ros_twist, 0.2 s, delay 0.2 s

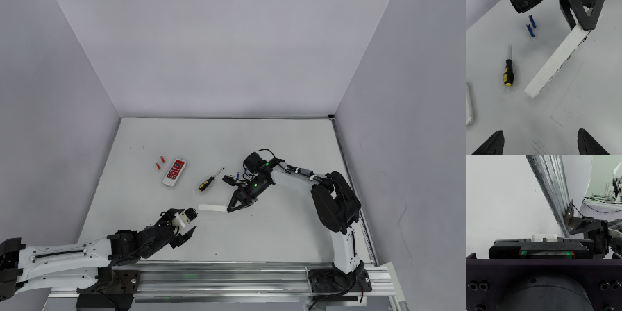R 228 -25 108, -49 73 -48, -37 32 87, 35. L 178 132 129, 65 -51 -56, -73 -61 -30, 68. Camera -116 -25 964, 56 -1 -83, -1 -100 0

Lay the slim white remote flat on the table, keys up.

right_twist: {linear: {x: 0.023, y: 0.022, z: 0.063}, angular: {x: -0.13, y: 0.59, z: -0.32}}
right_gripper: {position: 0.000}
left_twist: {linear: {x: 0.022, y: -0.004, z: 0.021}, angular: {x: -0.02, y: -0.55, z: -0.32}}
left_gripper: {position: 0.068}
